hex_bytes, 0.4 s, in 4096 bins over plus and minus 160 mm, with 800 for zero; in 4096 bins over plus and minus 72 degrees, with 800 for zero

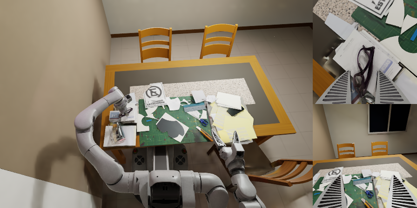R 381 935 386, 3 32 95, 100 1 -3, 119. L -256 1276 699, 0 98 18, 69 13 -71, 65. Camera 1359, 0 85 52, 100 0 0

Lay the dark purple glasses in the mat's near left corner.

8008008008008008000328018017FA7FF7FF80074F
